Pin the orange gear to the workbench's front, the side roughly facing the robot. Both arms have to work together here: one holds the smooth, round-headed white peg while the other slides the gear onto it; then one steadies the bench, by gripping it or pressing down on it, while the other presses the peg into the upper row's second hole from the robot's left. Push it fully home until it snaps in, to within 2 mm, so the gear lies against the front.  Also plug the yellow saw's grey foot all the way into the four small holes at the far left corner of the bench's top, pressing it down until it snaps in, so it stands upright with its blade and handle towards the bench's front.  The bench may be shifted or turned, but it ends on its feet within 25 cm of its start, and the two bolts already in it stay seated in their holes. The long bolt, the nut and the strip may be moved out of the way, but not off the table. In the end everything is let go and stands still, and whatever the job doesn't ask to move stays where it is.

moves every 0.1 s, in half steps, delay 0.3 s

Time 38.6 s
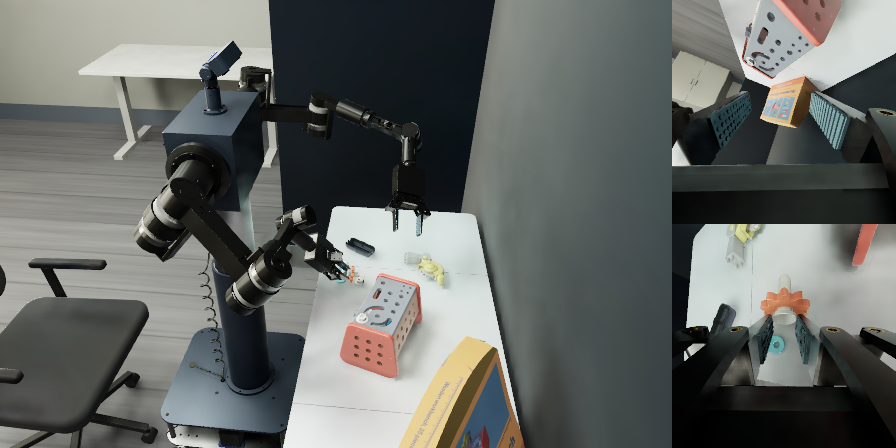C534 R509783584551580531487543411026 L552724562492553416594531511067

R492470423476520505490
R487468430478518503490
R489470439480516502490
R489474449484512502490
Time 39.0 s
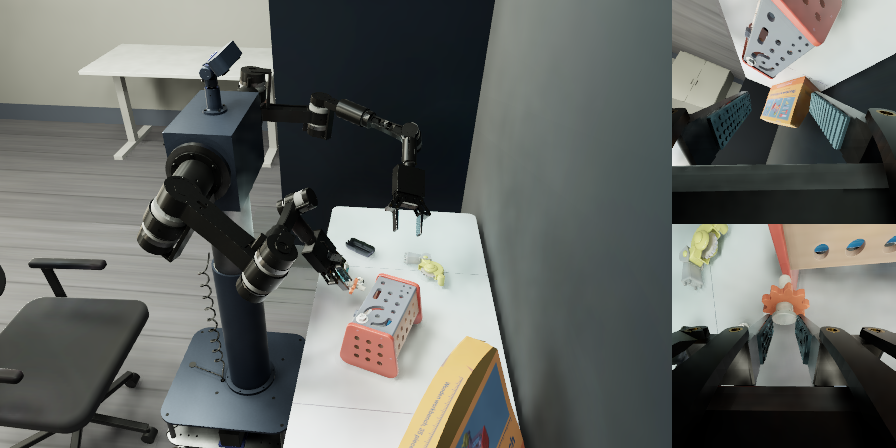C534 R508778566550586505469524408026 L552724562492553416594531511067

R492478464488508501490
R495486479493504500490
R498496494
hold
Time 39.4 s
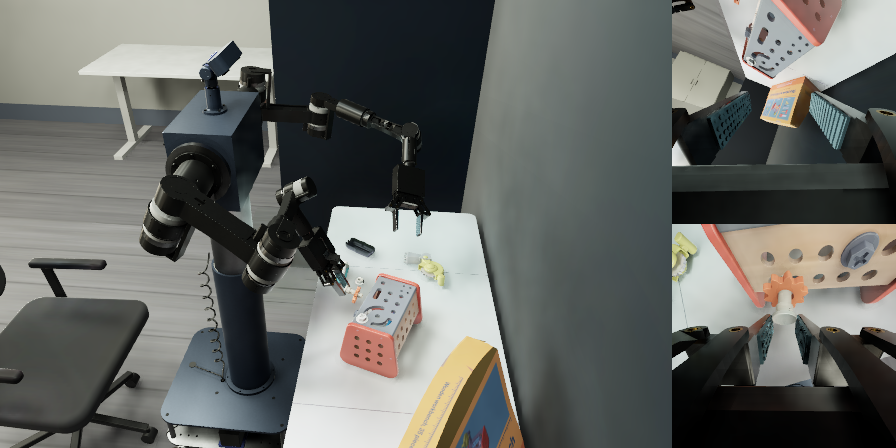C534 R506772554548587488459510410026 L552724562492553416594531511067

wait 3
L496508501502498506500
L484526502501492519500
L471548504501486536500
L456566507503482552500
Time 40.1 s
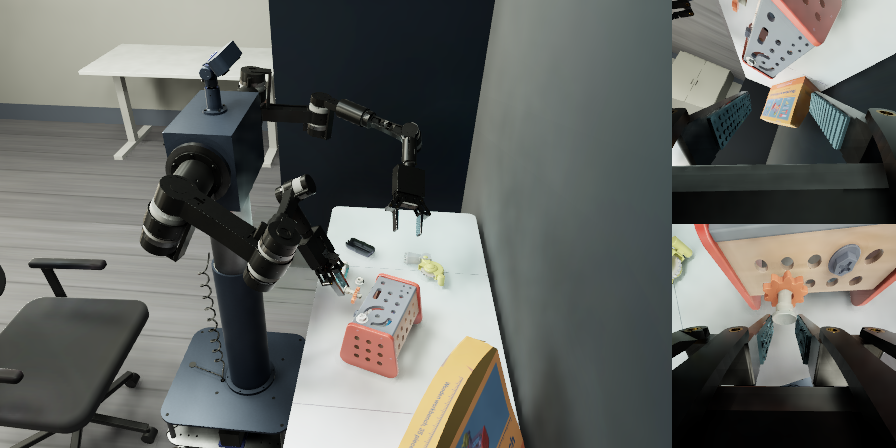C534 R505771552548587486458509410026 L552724562492553416594532512067

L444578508502478562500
L435586509503474569500
L430586513505474573500
L428582512506476571500
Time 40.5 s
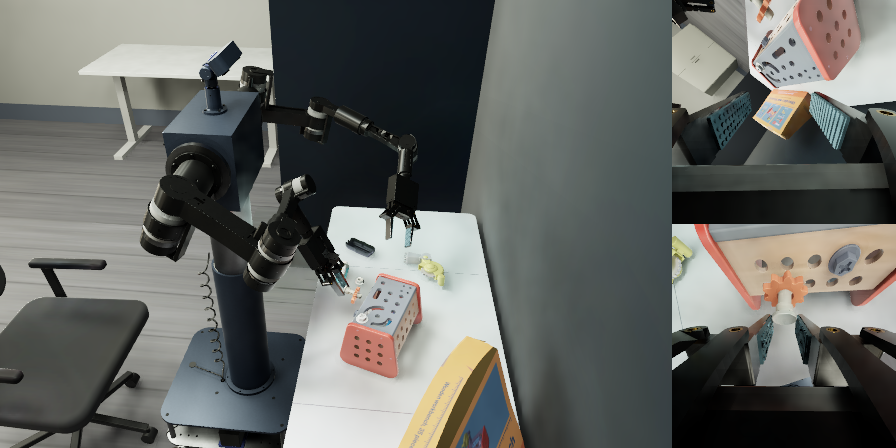C534 R505771552548587486458509410026 L544736563486551415577559523067

L431572510507478566500
L438560510508482556500
L454542508506488543500
L472526505503492525500
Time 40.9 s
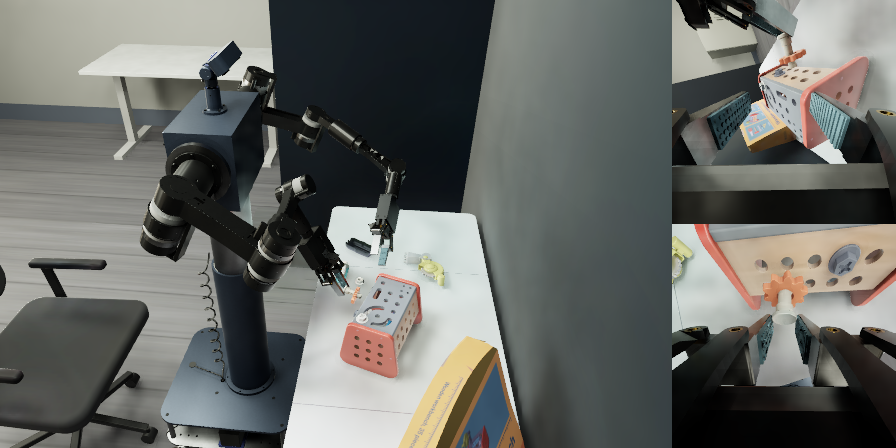C534 R505771552548587486458509410026 L530753565477544414530588537067

L490510503501496509500
L497500500
hold
hold
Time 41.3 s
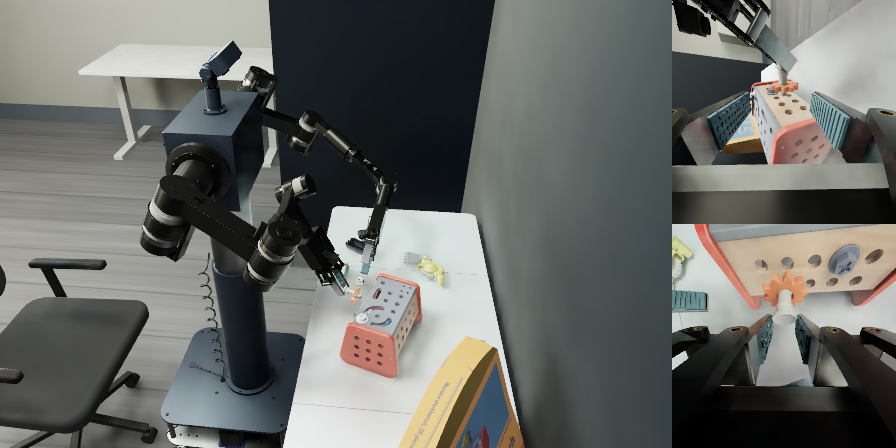C534 R505771552548587486458509410026 L521761567472541413503591542067

hold
L498508487
L490526455
L482542422
L469548402
L468540410
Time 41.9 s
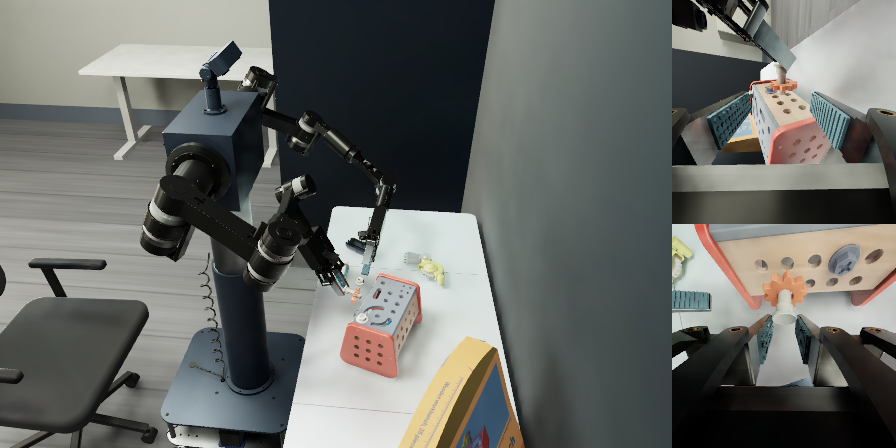C534 R505771552548587486458509410026 L521763565473541413502591542067

L473524438
L485508472
L495502493
L500500500
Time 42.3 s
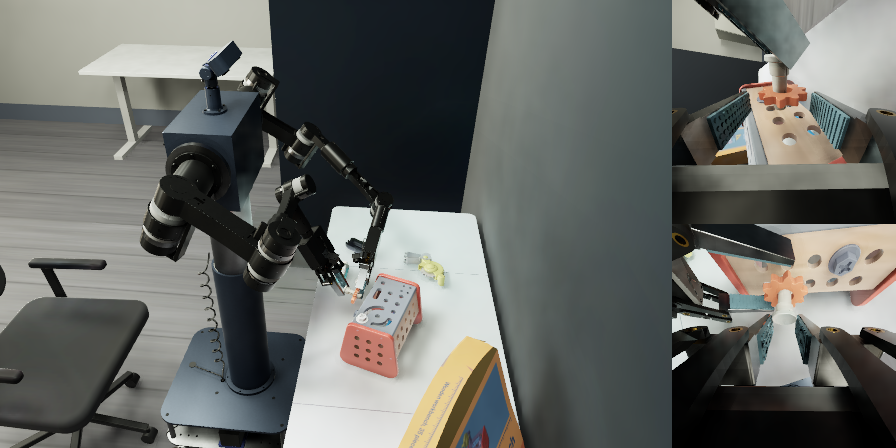C534 R505771552548587486458509410026 L516771547473541413502591542067

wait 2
L499500498500500500496
L499502498
L499502498
L499502498500500500477
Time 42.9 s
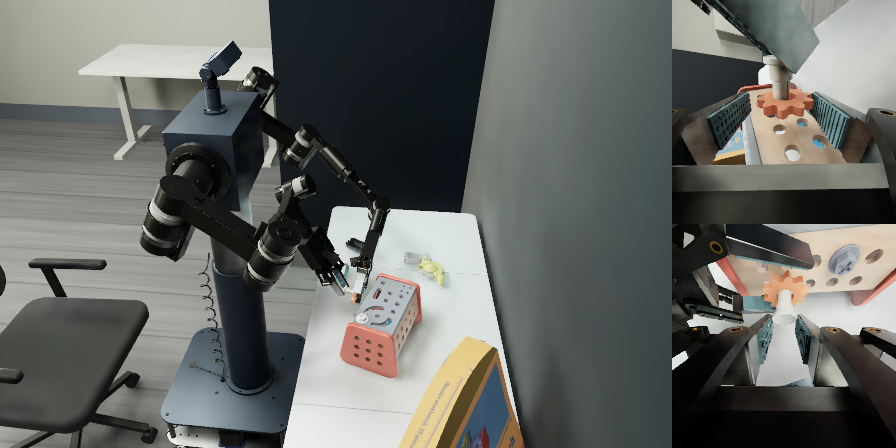C534 R505771552548587486458509410026 L515772545473541413502591542066

L497502500500500500478
L500500500500500500486
L500500500500500500490
L500500500500500500490
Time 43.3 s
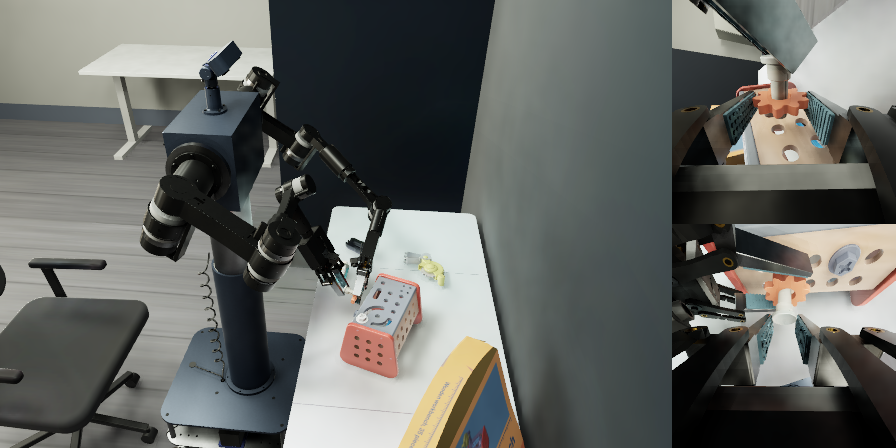C534 R505771552548587486458509410026 L515772545473541413501591542053

L500500500500500500490
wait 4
L500498503500504500490
L497494507500506503490
L493496505
L494498502
hold
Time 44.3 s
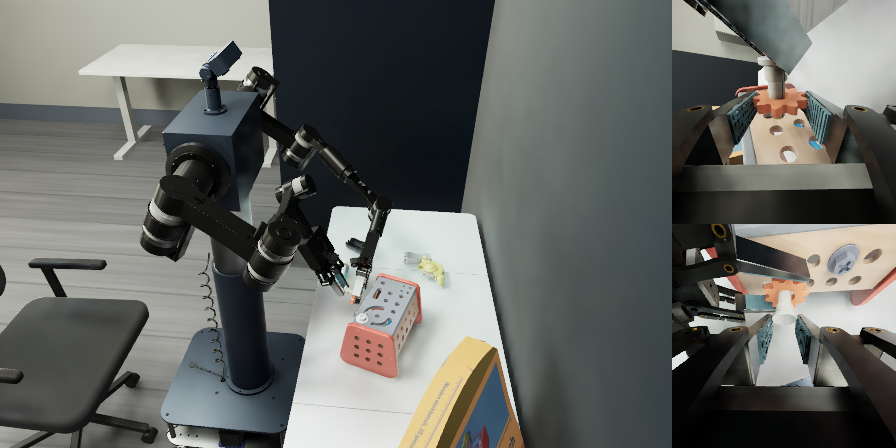C534 R505771552548587486458509410026 L514773545471541413502591542051

L497500502
L497500502500502500490
L496498501
L497498502
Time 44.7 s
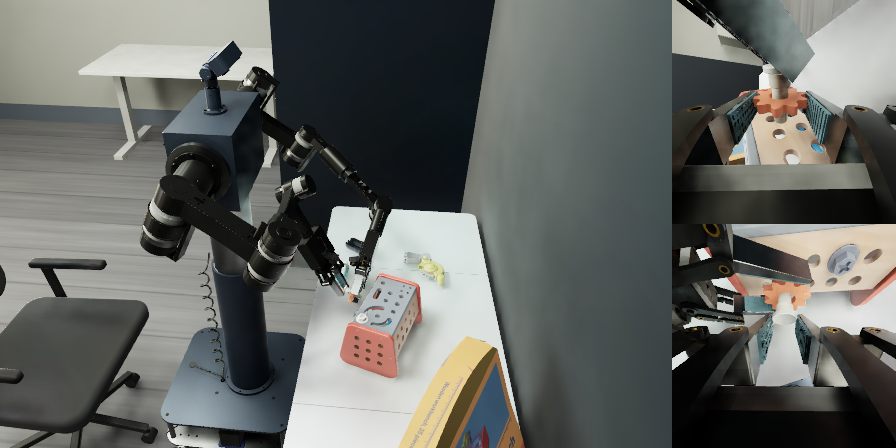C534 R505771552548587486458509410026 L513772546470540414502591541051

L495500503501502502490
L497500502
L497500502
L496500501
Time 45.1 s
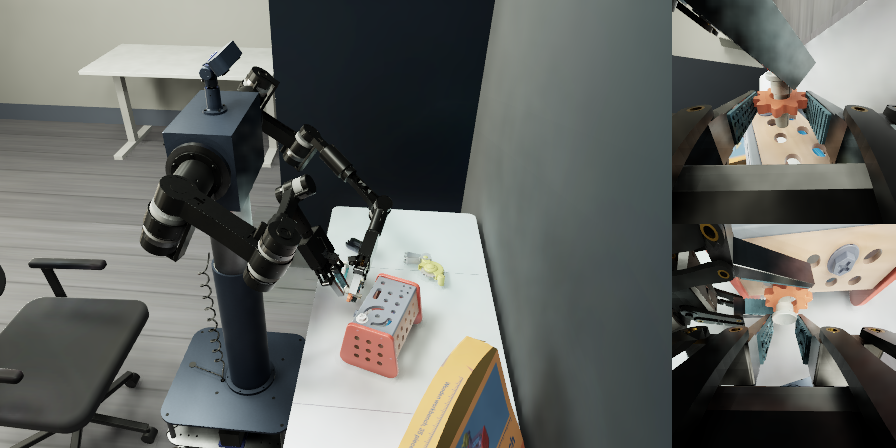C534 R505771552548587486458509410026 L512772546469540414502591542051

hold
hold
hold
hold
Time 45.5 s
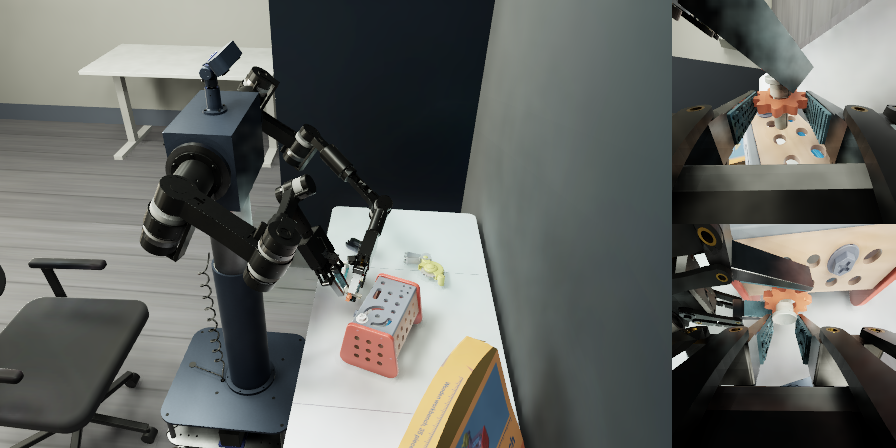C534 R505771552548587486458509410026 L511771546468540414502591542051

L500498503
L501498504
L501500504
hold
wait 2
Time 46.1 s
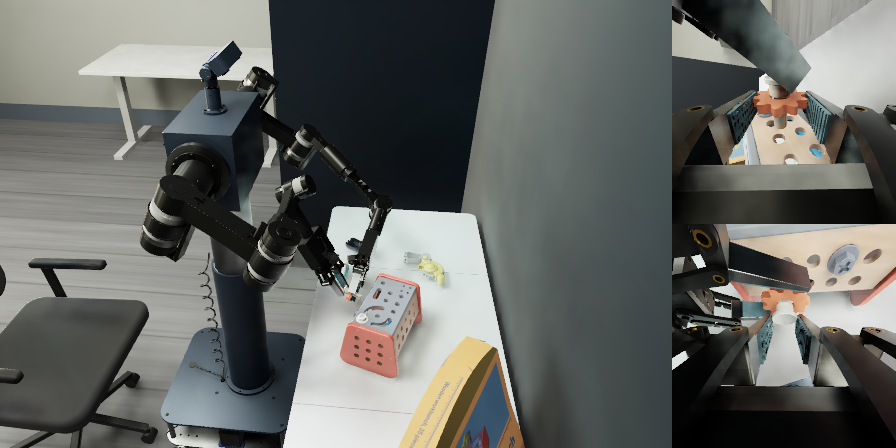C534 R505771552548587486458509410026 L511771547468540414502591542051

hold
L498500501
L497498502
L497498502
L496500501
L496500501
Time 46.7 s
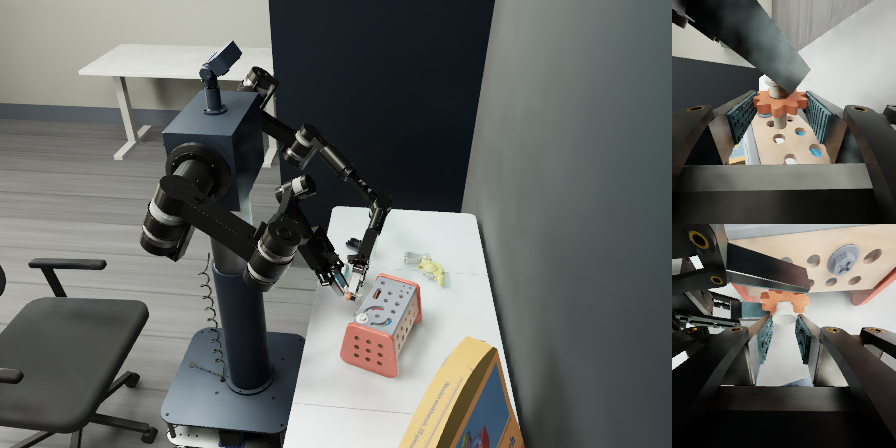C534 R505771552548587486458509410026 L511771547468540414502591542051

L494498502
L495500503
L497500502
L497498502
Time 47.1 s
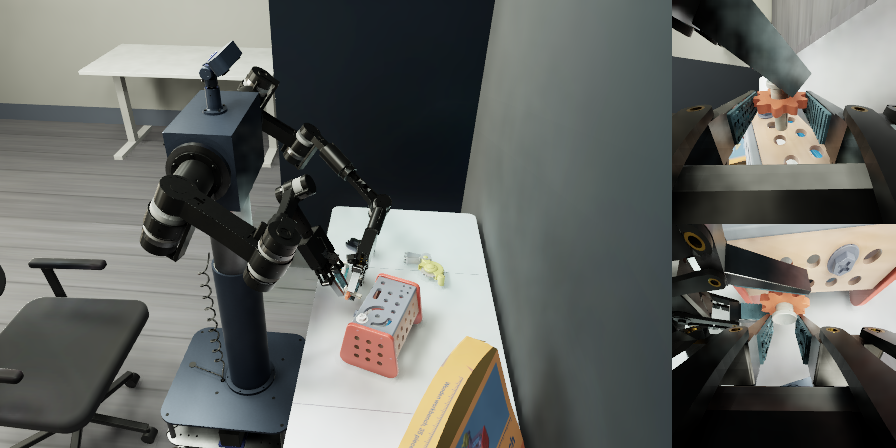C534 R505771552548587486458509410026 L510771547468540414502591542051

hold
hold
hold
hold
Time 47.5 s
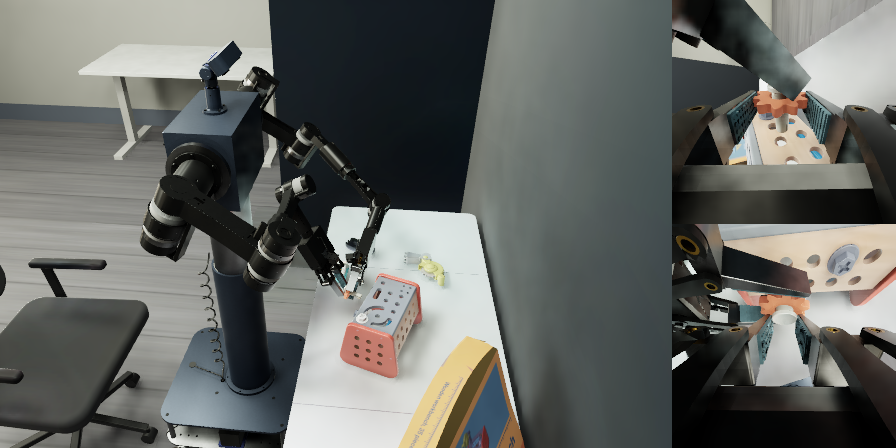C534 R505771552548587486458509410026 L510770548468540414502591542051

L497502500
L496502501
L497500500500502500518
L500500500500502500518
L500500500500500500515
L497500500500500500505
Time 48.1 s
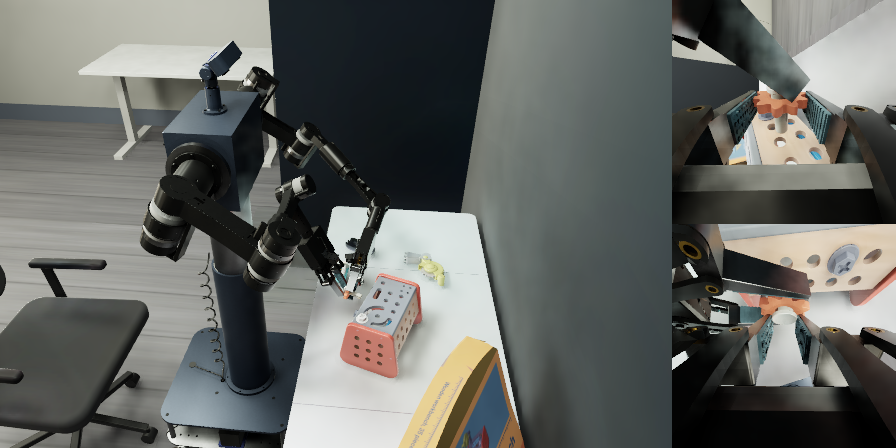C534 R505771552548587486458509410026 L509771548468540414502591542052

hold
hold
hold
hold
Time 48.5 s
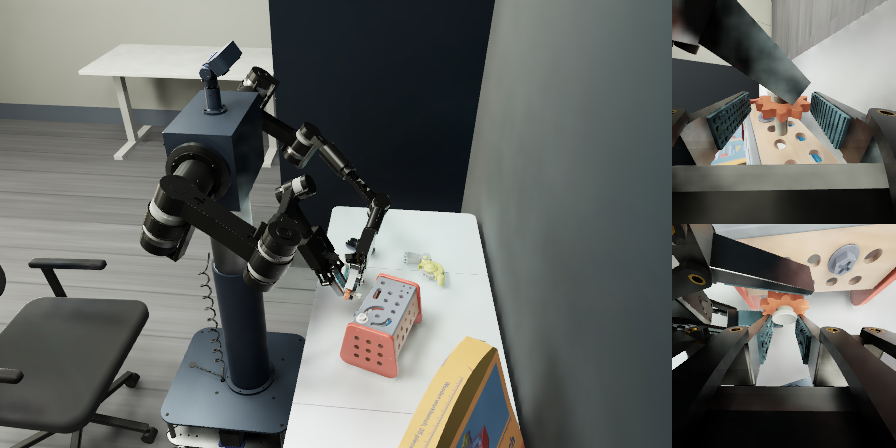C534 R505771552548587486458509410026 L509771548467540415502591542067

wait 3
L512488528
L532462576
L532458583
L518480543
L505496511
hold
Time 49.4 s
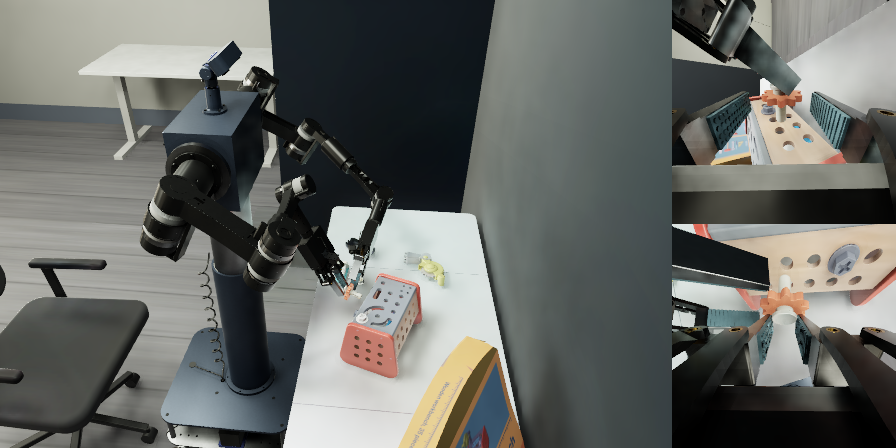C534 R505771552548587486458509410026 L513766557467541415502591542067

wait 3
L502500499502498503500
L504498495506496508500
L509498491507492510500
L512498489509490513500
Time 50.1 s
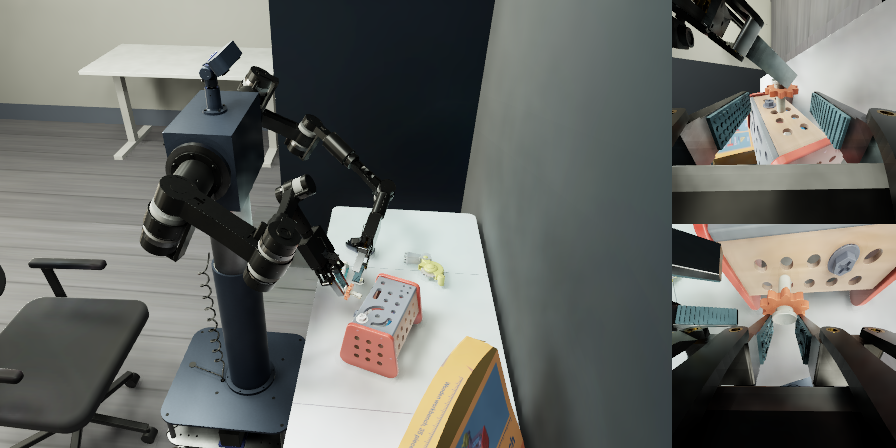C534 R505771552548587486458509410026 L514765561468541415501590543067

L514498488510490517500
L515498487511488519500
L516496484515484521500
L517496483516482523500
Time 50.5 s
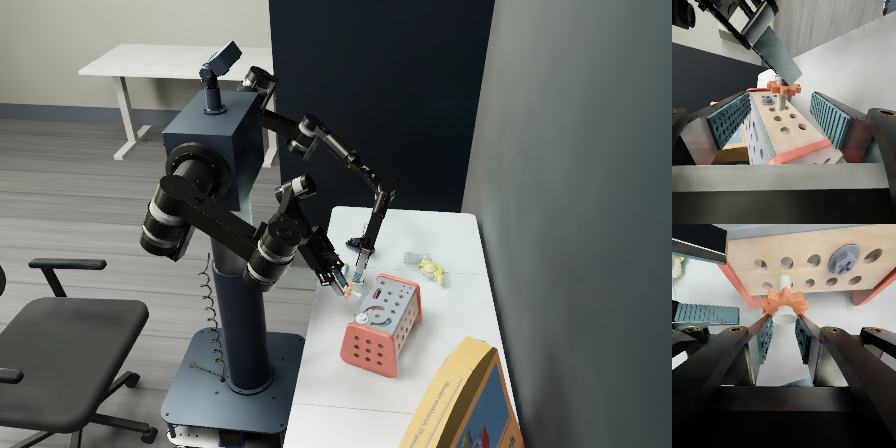C534 R505771552548587486458509410026 L516764559469542415490587547067

L519494482515482524500
L521494481516480526500
L522492479516478526500
L522492479514478527500
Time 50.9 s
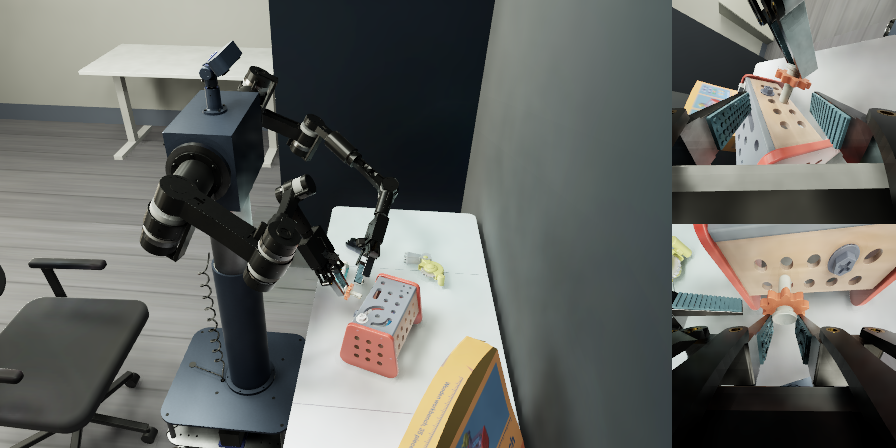C534 R505771552548587486458509410026 L519764556471546416469578554067

L524492478515476528500
L524490478517476527500
L524488478514476527500
L524488478514474527500
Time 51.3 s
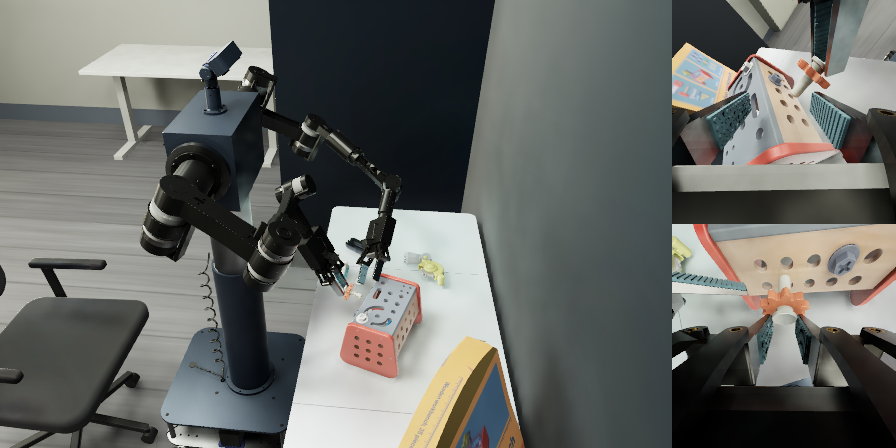C534 R505771552548587486458509410026 L524762552475551417444562555067

L521488478514474527500
L522486479511474526500
L522486479510474525500
L522486479512474524500
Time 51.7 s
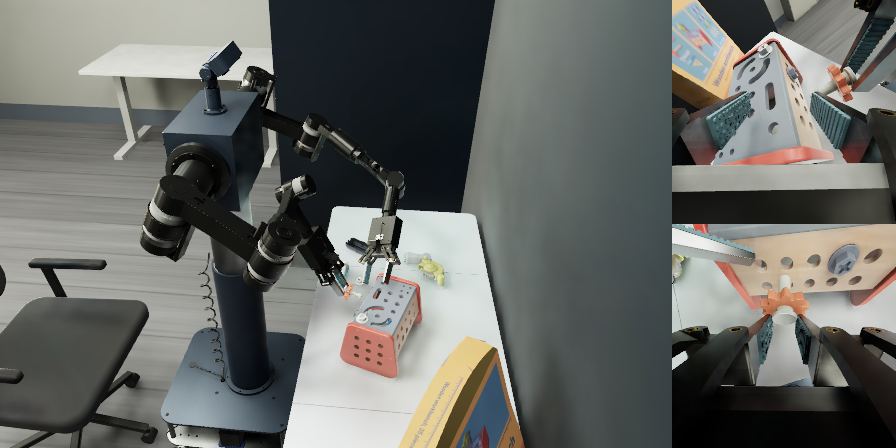C534 R505771552548587486458509410026 L529760547480555419423542548067

L521486481511476522500
L519488482507478520500
L516488484506478518500
L515488487507480517500
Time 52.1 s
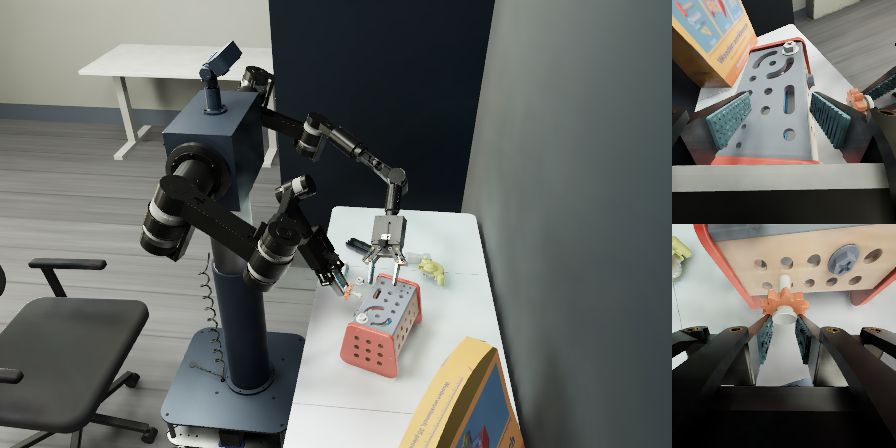C534 R505771552548587486458509410026 L534757543485559421408521533067

L514490488505482514500
L512490489504486512500
L509492491503488510500
L508496494502492506500
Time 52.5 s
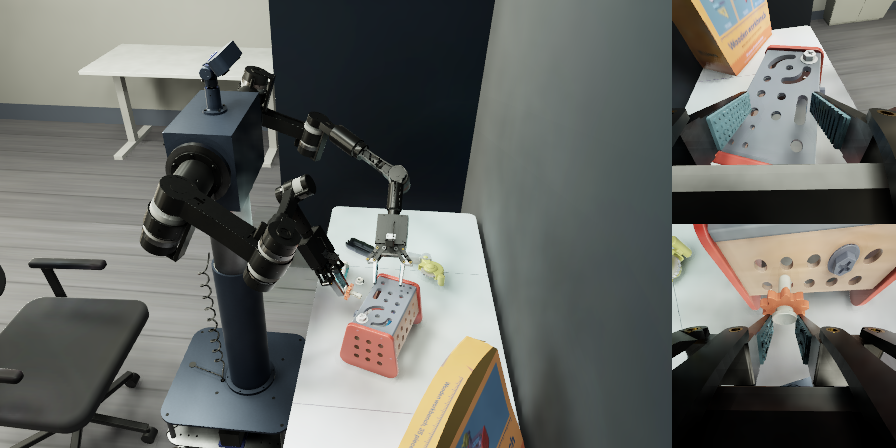C534 R505771552548587486458509410026 L537754539489561421402507519067

L503498498501496504500
hold
hold
hold
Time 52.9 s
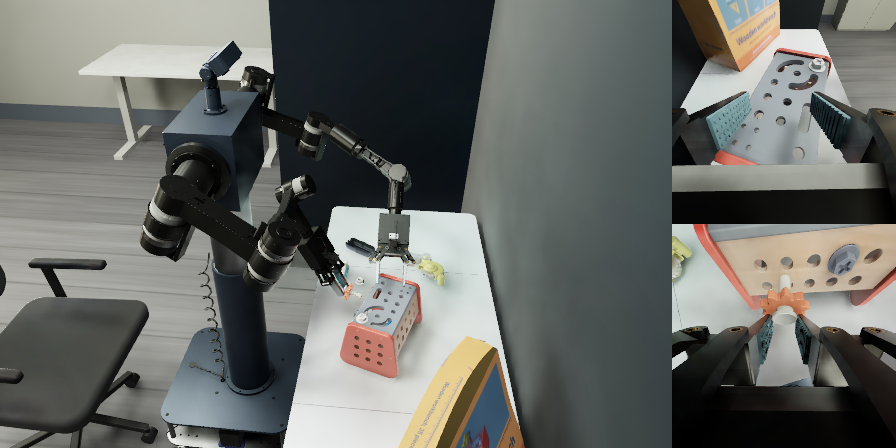C534 R505771552548587486458509410026 L539753538491561422401501512067

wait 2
L500506500
L499512498
L499514498
L499514498
L497512500
L498510501
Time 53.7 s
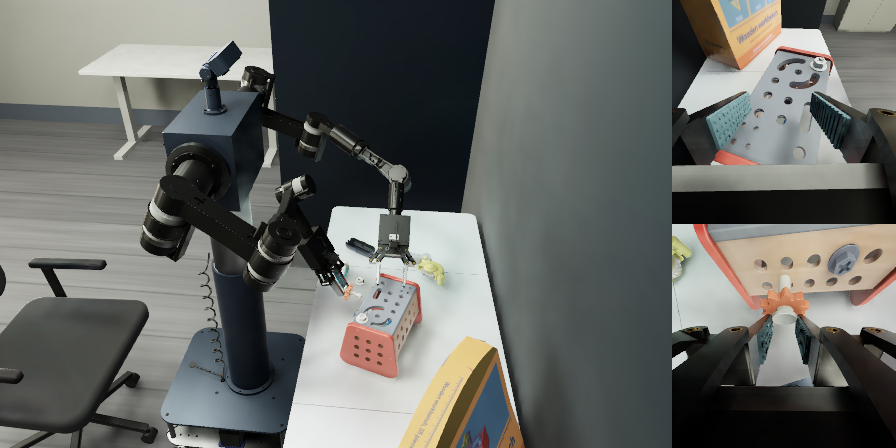C534 R505771552548587486458509410026 L539754538491562422401500511067

L500510500
L500508500
L497506500
L499506498
